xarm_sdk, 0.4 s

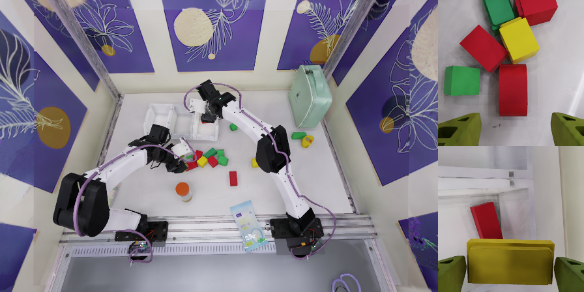R 505 44 140, 58 24 -78, 81 -15 56, 62. L 270 149 80, 20 -48 -85, -92 -39 0, 49. Camera -112 -8 853, 51 0 -86, -2 -100 -1
right.set_servo_cartesian([505.5, 44.3, 139.6, 143.9, -16.5, 90.9])
right.set_gripper_position(570)
left.set_servo_cartesian([269.5, 149.4, 79.7, 179.7, -31.4, -66.8])
left.set_gripper_position(446)

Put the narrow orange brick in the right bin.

right.set_servo_cartesian([529.2, 60.7, 89.1, 142.9, -17.0, 91.4])
right.set_gripper_position(477)
left.set_servo_cartesian([279.7, 140.5, 28.0, 180.3, -40.7, -67.3])
